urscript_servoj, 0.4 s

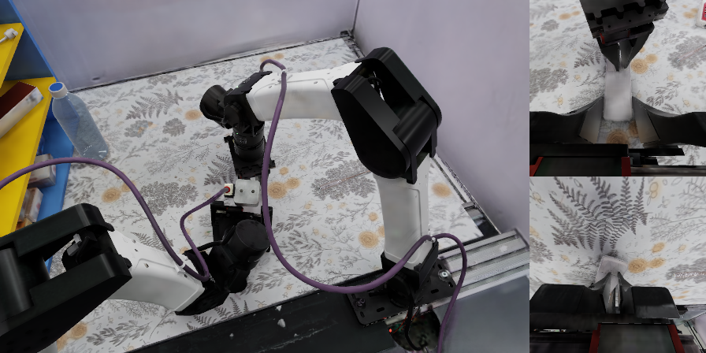R joints 32 112 78 -49 5 37, 298 -108 32, 16 -2 -99, -7 -100 1, 13. L joints -74 113 44 39 -45 -23, 227 -72 24, 85 -38 -36, -41 -91 0, 54. Camera -137 3 702, 55 -17 -82, -31 -95 0
servoj([0.5668, 1.9470, 1.3605, -0.8583, 0.0943, 0.6382]) # right
rq_move(217) # right
servoj([-1.2927, 1.9681, 0.7638, 0.6773, -0.7811, -0.3967]) # left
rq_move(90) # left

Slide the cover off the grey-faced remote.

servoj([0.5375, 1.9551, 1.2970, -0.7583, 0.0903, 0.6107]) # right
rq_move(219) # right
servoj([-1.2914, 1.9646, 0.7658, 0.6550, -0.7731, -0.3975]) # left
rq_move(135) # left
